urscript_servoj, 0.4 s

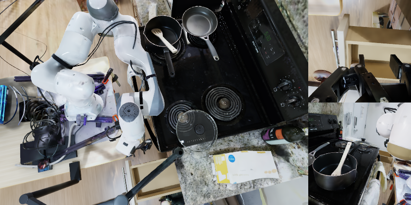R joints 59 78 -89 -159 87 123 -10, 217 -344 78, -7 -38 -92, 100 2 -8, 45. Camera 287 -370 961, 7 28 -96, 97 -25 0
servoj([1.0384, 1.3695, -1.5546, -2.7784, 1.5159, 2.1481, -0.1690])
rq_move(124)

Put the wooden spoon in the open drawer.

servoj([1.2021, 1.3931, -1.7423, -2.6249, 1.1317, 1.9243, 0.1798])
rq_move(118)
